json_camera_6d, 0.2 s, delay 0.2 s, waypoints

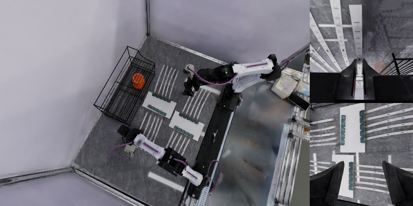R 187 -91 1013, -73 7 68, 40 -76 51, 78. L -104 189 1110, 1 17 99, -94 -34 7, 8. Camera 1142, 1 -31 -95
{"right": {"position": [0.187, -0.091, 1.013], "rotation": [-0.552, -0.647, -0.527, 0.399, -0.759, 0.514], "gripper": 0.078}, "left": {"position": [-0.104, 0.189, 1.110], "rotation": [-0.346, 0.926, -0.154, -0.938, -0.340, 0.065], "gripper": 0.008}}

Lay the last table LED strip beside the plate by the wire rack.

{"right": {"position": [0.187, -0.091, 1.012], "rotation": [-0.551, -0.647, -0.526, 0.401, -0.759, 0.513], "gripper": 0.078}, "left": {"position": [-0.105, 0.193, 1.114], "rotation": [-0.375, 0.916, -0.140, -0.927, -0.373, 0.045], "gripper": 0.000}}
